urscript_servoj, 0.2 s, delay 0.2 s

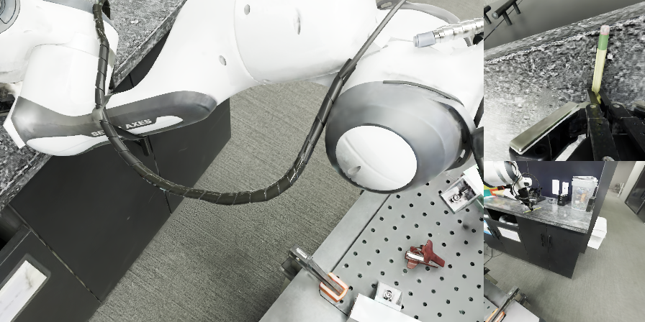R joints 9 69 19 -50 -36 133 42, 826 256 20, 34 -5 -94, 14 99 0, 8. Camera 226 407 817, 30 -34 -89, -74 -67 0
servoj([0.1597, 1.2009, 0.3394, -0.8793, -0.6255, 2.3189, 0.7393])
rq_move(234)

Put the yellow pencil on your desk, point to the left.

servoj([0.1167, 0.9983, 0.3411, -1.1268, -0.6125, 2.3482, 0.7718])
rq_move(255)
